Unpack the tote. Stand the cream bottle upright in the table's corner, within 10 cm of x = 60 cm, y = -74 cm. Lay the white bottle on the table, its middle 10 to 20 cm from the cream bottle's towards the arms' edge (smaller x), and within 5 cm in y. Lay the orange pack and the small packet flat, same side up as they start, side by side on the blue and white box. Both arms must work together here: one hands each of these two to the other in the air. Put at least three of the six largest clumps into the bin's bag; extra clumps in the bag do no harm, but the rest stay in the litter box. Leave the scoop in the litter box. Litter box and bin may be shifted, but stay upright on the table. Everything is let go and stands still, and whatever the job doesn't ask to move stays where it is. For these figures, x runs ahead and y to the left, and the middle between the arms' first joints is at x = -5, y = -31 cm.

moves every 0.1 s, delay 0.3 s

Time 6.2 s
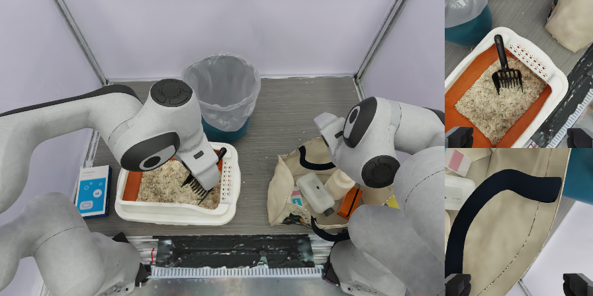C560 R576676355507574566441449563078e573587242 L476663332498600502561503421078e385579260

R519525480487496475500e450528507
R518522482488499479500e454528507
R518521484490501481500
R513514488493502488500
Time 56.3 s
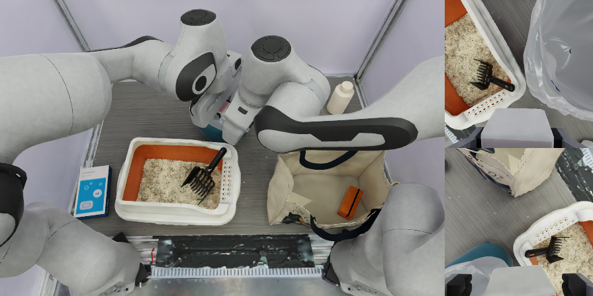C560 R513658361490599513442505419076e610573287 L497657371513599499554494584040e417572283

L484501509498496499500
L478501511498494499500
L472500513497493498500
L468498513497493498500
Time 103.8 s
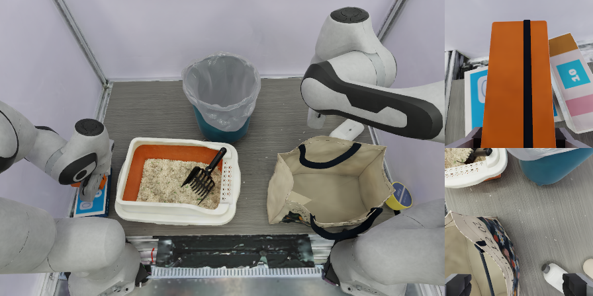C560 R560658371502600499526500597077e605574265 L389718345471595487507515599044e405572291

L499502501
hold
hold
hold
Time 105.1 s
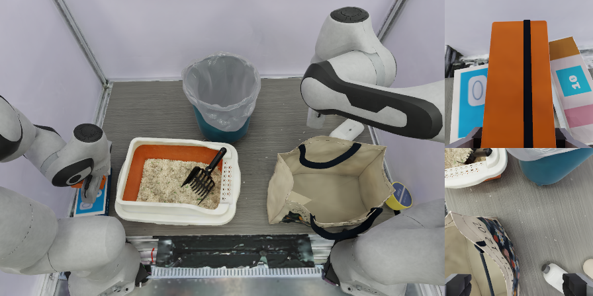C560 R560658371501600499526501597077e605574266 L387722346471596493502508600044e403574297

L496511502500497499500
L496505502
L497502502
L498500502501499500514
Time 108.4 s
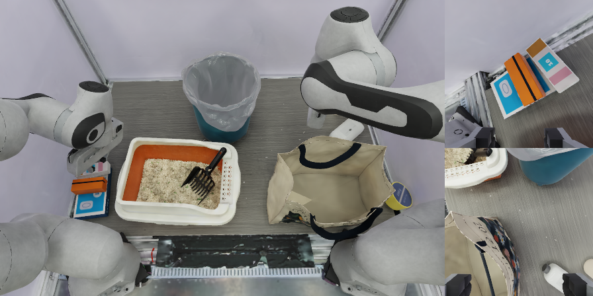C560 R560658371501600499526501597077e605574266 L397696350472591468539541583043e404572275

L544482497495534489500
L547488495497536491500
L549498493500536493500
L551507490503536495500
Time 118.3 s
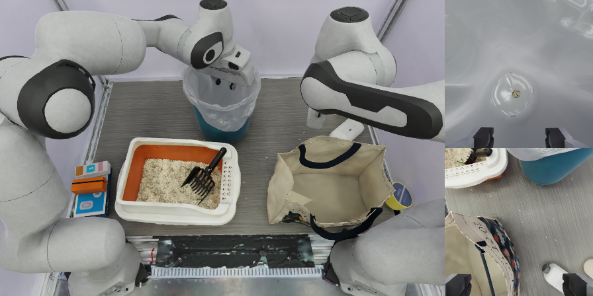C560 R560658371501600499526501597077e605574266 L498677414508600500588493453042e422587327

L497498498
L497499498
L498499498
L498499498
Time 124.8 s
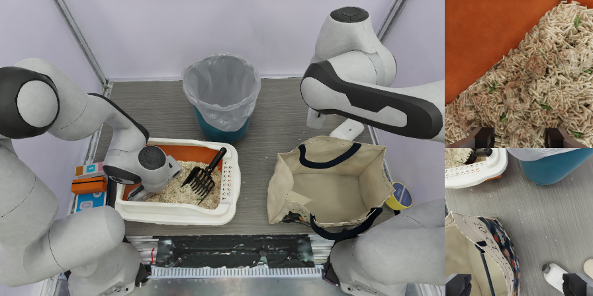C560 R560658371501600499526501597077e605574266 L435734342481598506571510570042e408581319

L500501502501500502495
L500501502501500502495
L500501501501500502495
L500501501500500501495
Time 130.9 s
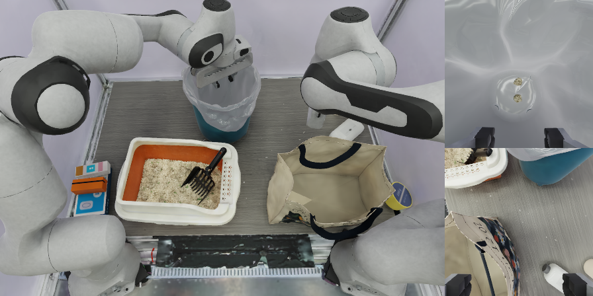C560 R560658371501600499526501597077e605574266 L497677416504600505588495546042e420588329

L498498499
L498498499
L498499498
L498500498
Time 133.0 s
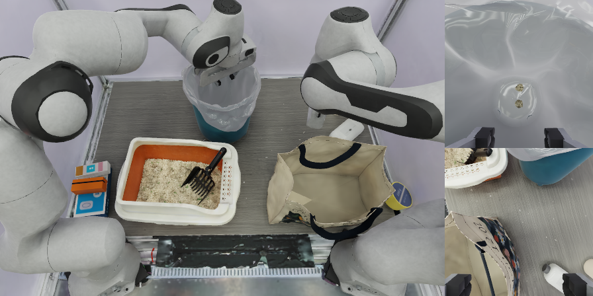C560 R560658371501600499526501597077e605574266 L498672415493599514586499551042e423585325

L483455461524483518500
L478455453524486516500
L471462446521490512500
L465469443519493509500
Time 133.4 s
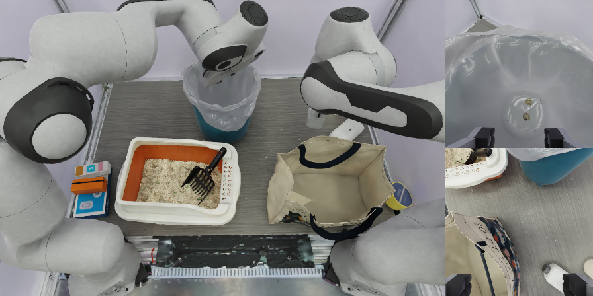C560 R560658371501600499526501597077e605574266 L498662409473592529578503563042e427581315

L459479441516497505500
L457486440514500501500
L456495439510504496500
L454500437507507493500
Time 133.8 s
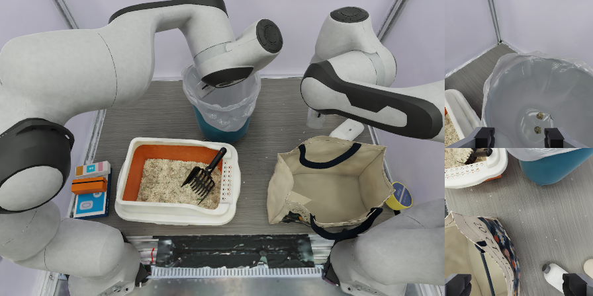C560 R560658371501600499526501597077e605574266 L492651395461581543573500568042e426575296

L453507438502513490500
L452513440499517488500
L454522444494522486500
L456530447489525484500
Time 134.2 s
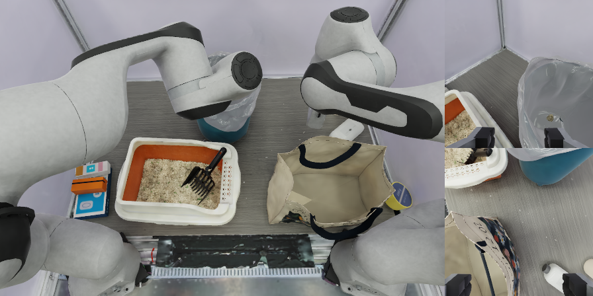C560 R560658371501600499526501597077e605574266 L480651377467579551577491563042e418574268

L463541454483525484500
L470549460478525484500
L477559467473523486500
L483566472470521488500
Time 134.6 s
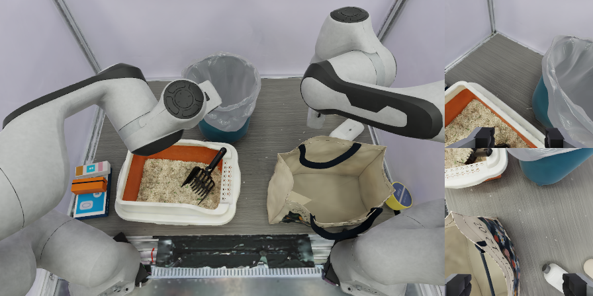C560 R560658371501600499526501597077e605574266 L468657365486586549586486549042e405577252

L487573477468515492500
L489578482468511495500
L489579487471505501500
L489579492474500506500
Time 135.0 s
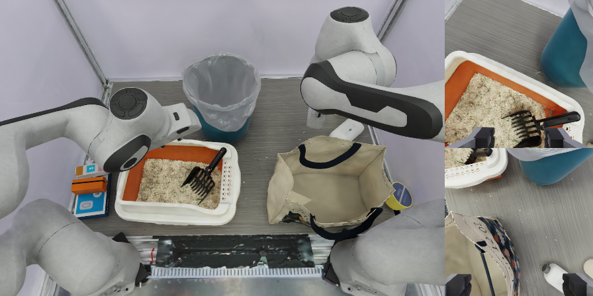C560 R560658371501600499526501597077e605574266 L458674354508596525593483533042e391579255

L488573497480496511500
L489567501485494514500
L488559504490492516500
L488554505493490517500
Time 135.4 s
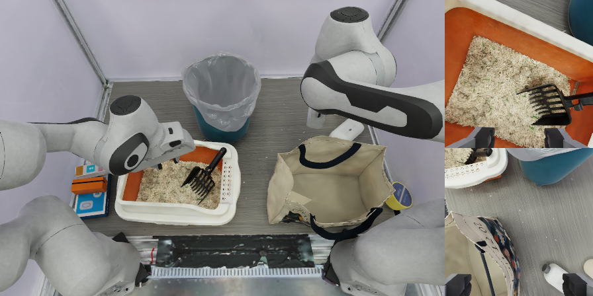C560 R560658371501600499526501597077e605574266 L452698347511599494594492533042e396574274

L487549505498486518500
L486547505501484519500
L485541505505483519500
L484536506506483518500
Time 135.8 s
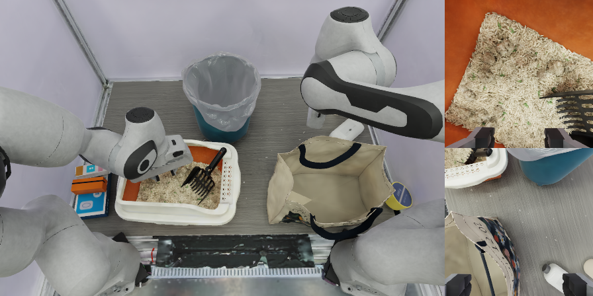C560 R560658371501600499526501597077e605574266 L447711345500599487592505540042e409572288

L484530507508483516500
L484526508509483515500
L483522510511484514500
L482519512512484513500
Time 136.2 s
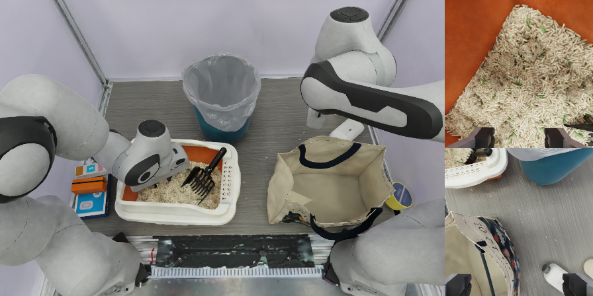C560 R560658371501600499526501597077e605574266 L442722344486599490583517554042e418574298

L489514511509488510500
L495511510506492507500
L500508510504496505500
L501506510503498504500
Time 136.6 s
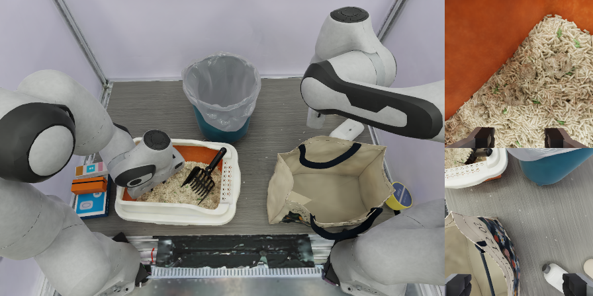C560 R560658371501600499526501597077e605574266 L436727344476597497572520567042e422575304

L501506509502499503500
L501505509502499503500
L501505507
L500504505
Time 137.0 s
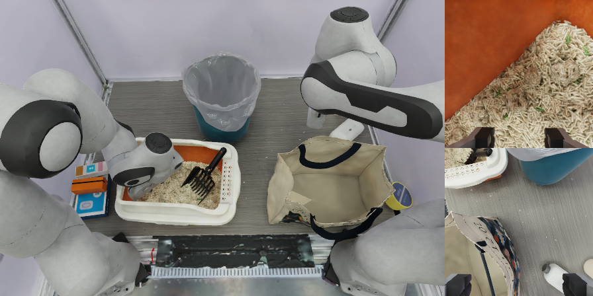C560 R560658371501600499526501597077e605574266 L436728345474597498568520570042e423576305

L500503503
hold
hold
hold
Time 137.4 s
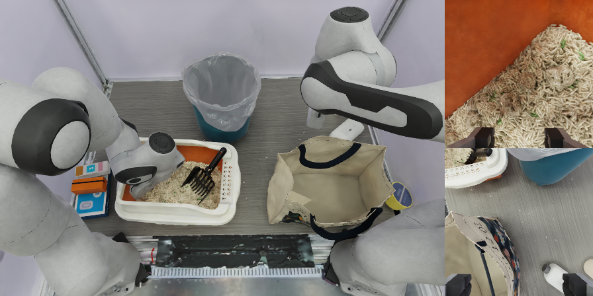C560 R560658371501600499526501597077e605574266 L436729347472596500567520571042e426577307

L500498499
L500498499
L500498499
L500498499
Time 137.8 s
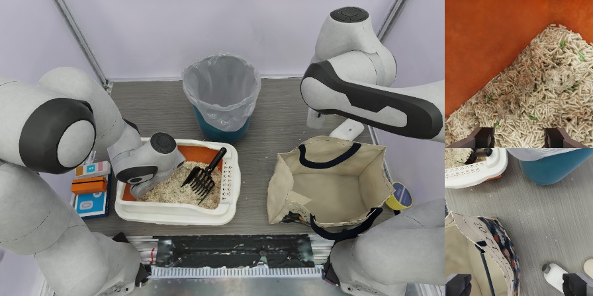C560 R560658371501600499526501597077e605574266 L436729347471596500567520571042e427578308

L500498499
L500498498
L500498498
L495501500504497502500
L490504500508493505500
L487507501513491507500
L487510501515490508500
L487513502515491509500
L487516504516493510500
L488516507515495510500
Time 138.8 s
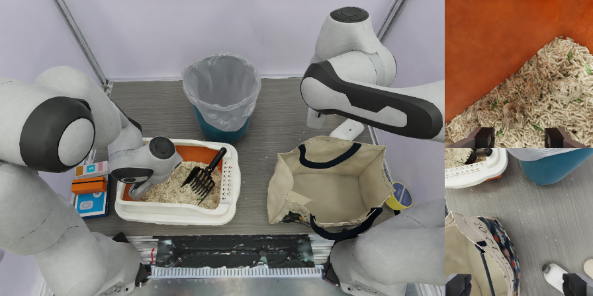C560 R560658371501600499526501597077e605574266 L433729348468594507562516576042e427578308

L489516508514497509500
L493513508509498507500
L495509508506499506500
L496506508503499505495
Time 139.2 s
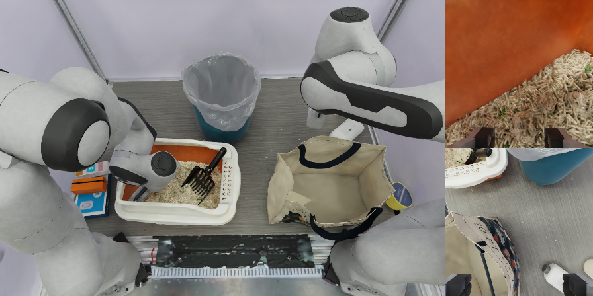C560 R560658371501600499526501597077e605574266 L430732346462591518556508582042e431579309

L497504508502500504495
L497504506502500503495
L497504505501500503495
L498504504501500503495
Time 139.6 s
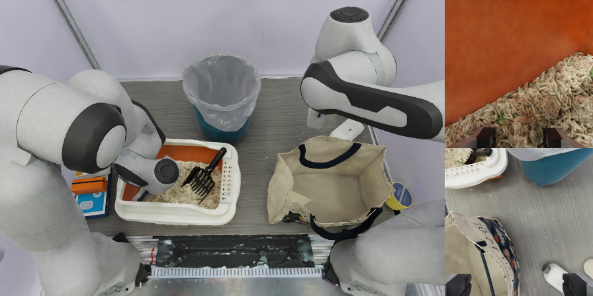C560 R560658371501600499526501597077e605574266 L429734347459588522555505583032e436581311

L499503503500500502495
L500502501500500501495
L500501500500500500495
L500500499500499500495
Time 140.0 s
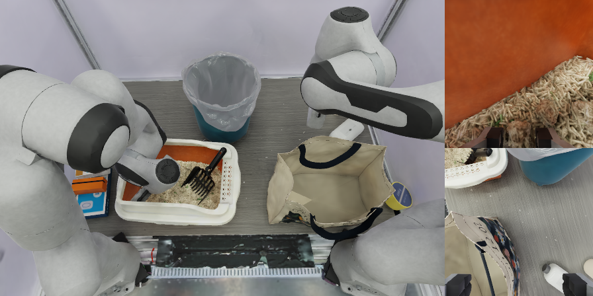C560 R560658371501600499526501597077e605574266 L428734348457587523555505583026e437582311

L500500499500500500495
L500500499500500500495
L500500499500500500508
L500500499
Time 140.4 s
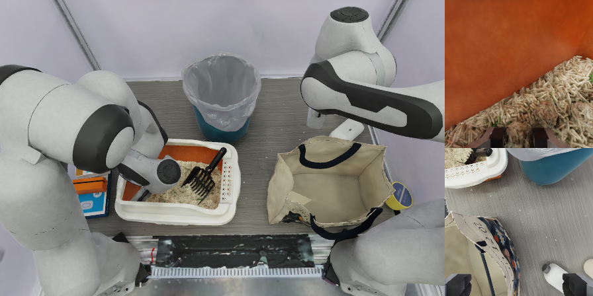C560 R560658371501600499526501597077e605574266 L428735349456587523555505583021e439583312

L500500499
L500500499
L503494499497500499500
L506488499494501497500
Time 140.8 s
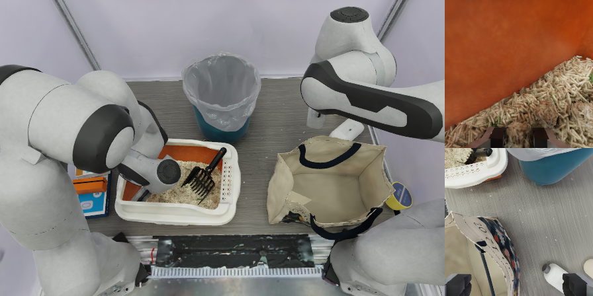C560 R560658371501600499526501597077e605574266 L428735349456587523555505583021e439583312

L510481498489503495500
L513474497486505493500
L516470496484508491500
L516469495483510490500
L518469493483513488500
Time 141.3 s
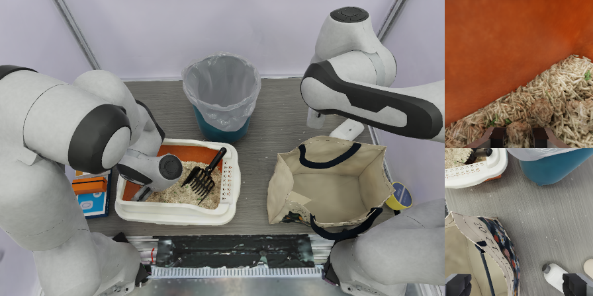C560 R560658371501600499526501597077e605574266 L430733349457588519555509583021e437581311

L519470492483515487500
L521471492483517487500
L521472493483519486500
L523471494484521484500
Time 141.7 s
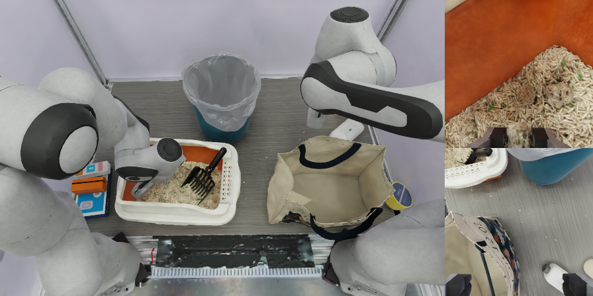C560 R560658371501600499526501597077e605574266 L435727349464593507562518577021e427577305

L525470495484522483500
L528465497485522482500
L530460499486521481500
L532452504488519480500
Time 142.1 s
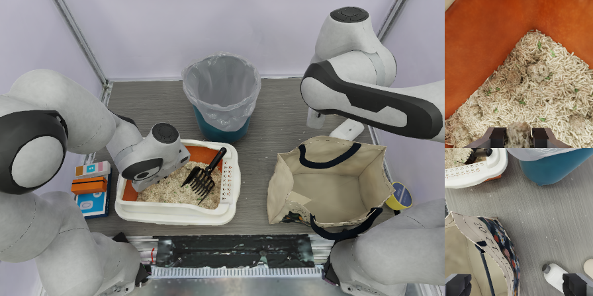C560 R560658371501600499526501597077e605574266 L442721348476597496575521562021e419574299

L533446507489516480500
L533436510493511482500
L534429512495507484500
L534423516499502488500
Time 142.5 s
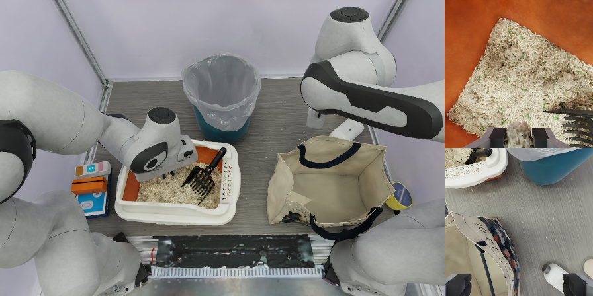C560 R560658371501600499526501597077e605574266 L450712348488598486588517545021e411573294

L534420518502499491500
L532422522505496494500
L531425524506494497500
L529432530506493499500
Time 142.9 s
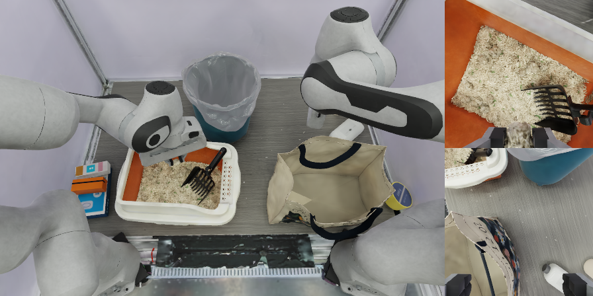C560 R560658371501600499526501597077e605574266 L460694352498598482591509540021e400573288

L527437535505492500500
L528444546505492501500
L531449555504493502500
L534460565502495503500
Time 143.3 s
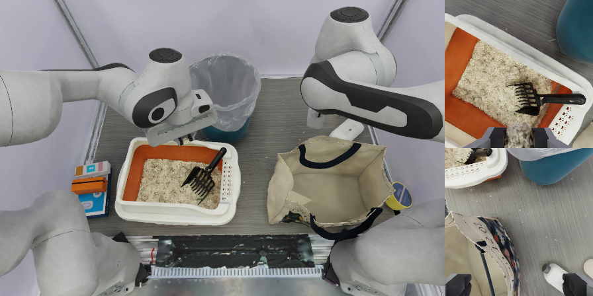C560 R560658371501600499526501597077e605574266 L470673359501599488589504545021e396573284

L537469572501496503500
L538484576501499503500
L536496579501502503500
L531511578501505502500
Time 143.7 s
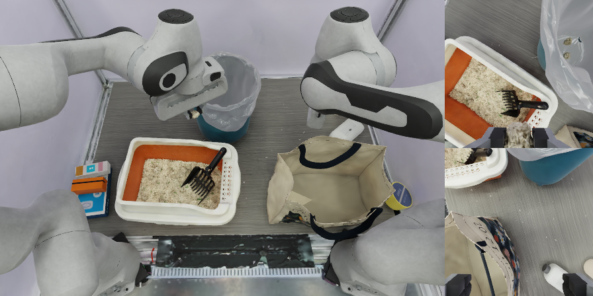C560 R560658371501600499526501597077e605574266 L478657372501600493586503551021e404572287

L527522576502507500500
L522533572505508499500
L518540569508509497500
L513540561510509496500
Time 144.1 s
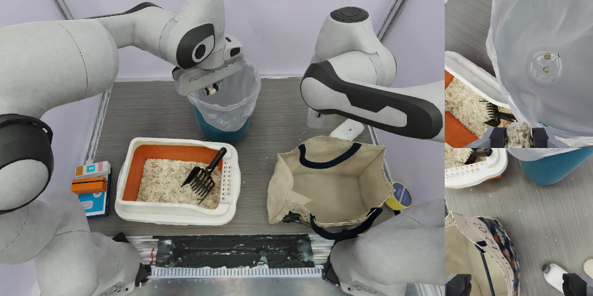C560 R560658371501600499526501597077e605574266 L490657392498600495586504552021e424575299

L509537554511508496500
L505527543510507496500
L503519536509507496500
L500507526506505496500
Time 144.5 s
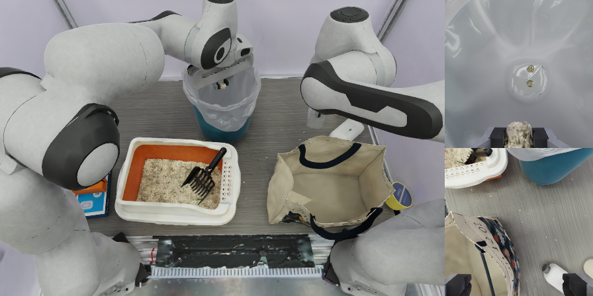C560 R560658371501600499526501597077e605574266 L496669406498600501588501547021e438580307

L498499520504504496500
L496494515503503496522
L496492513502503496522
L495493512502503497513
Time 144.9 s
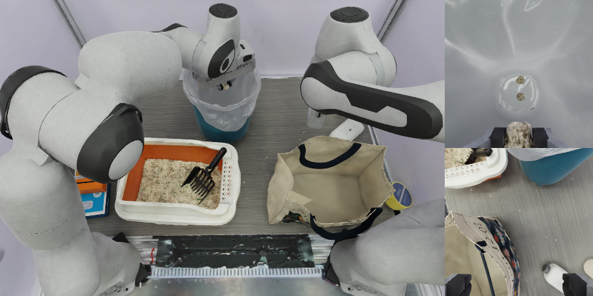C560 R560658371501600499526501597077e605574266 L498677413499600508590497544021e443584311

L495493512502503497500
L495494510502503497500
L497496506
L499498502
